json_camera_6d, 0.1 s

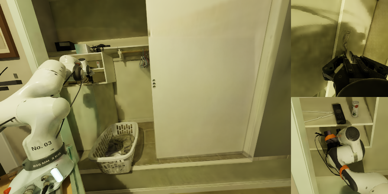R -723 -207 1228, -14 54 83, -25 -83 50, 20. Camera 861, -8 -97 -23
{"arm": {"position": [-0.723, -0.207, 1.228], "rotation": [-0.958, 0.139, -0.252, -0.251, -0.830, 0.498], "gripper": 0.020}}

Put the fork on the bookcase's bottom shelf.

{"arm": {"position": [-0.722, -0.216, 1.225], "rotation": [-0.958, 0.135, -0.252, -0.247, -0.836, 0.491], "gripper": 0.019}}
